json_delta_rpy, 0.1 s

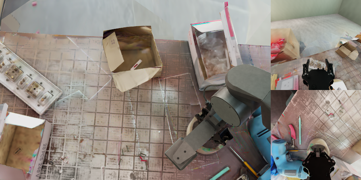R 354 -173 42, -5 3 -100, 71 71 -1, 12. L 471 333 212, 80 -23 -56, -26 -96 2, 70. Camera 149 -22 949, 31 3 -95, 9 -100 0

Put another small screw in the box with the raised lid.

{"right": {"position": {"x": -2.4, "y": 9.7, "z": 8.6}, "rotation": {"roll": 0.2, "pitch": -0.3, "yaw": 0.6}, "grip": 0.28}}
